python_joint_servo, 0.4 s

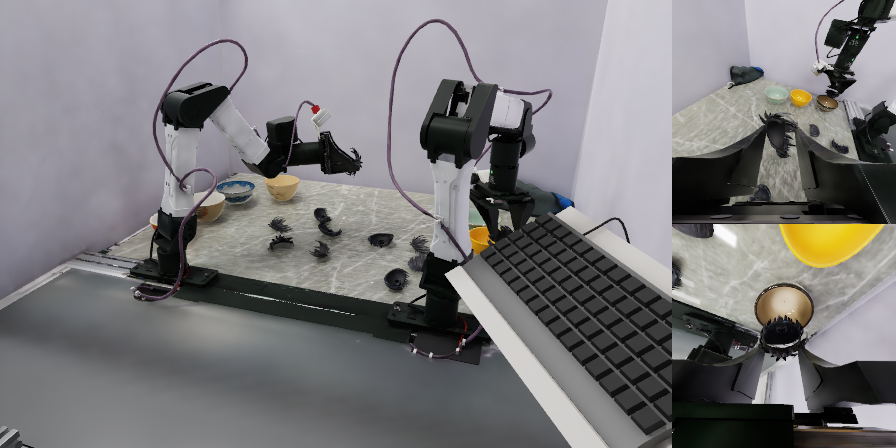R joints -20 82 67 -75 0 -52, 194 -403 141, 0 0 -100, 53 -85 0, 55. L joints -30 101 47 59 41 -13, 342 -23 210, 32 -94 8, -94 -31 16, 46. Camera -875 -388 592, 87 30 -40, 32 -95 0
right.servo_j([-0.348, 1.437, 1.173, -1.316, -0.002, -0.906])
right.gripper.move(0.055)
left.servo_j([-0.524, 1.754, 0.827, 1.033, 0.719, -0.218])
left.gripper.move(0.046)

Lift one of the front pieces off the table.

right.gripper.move(0.049)
left.servo_j([-0.528, 1.752, 0.823, 1.069, 0.719, -0.243])
left.gripper.move(0.039)
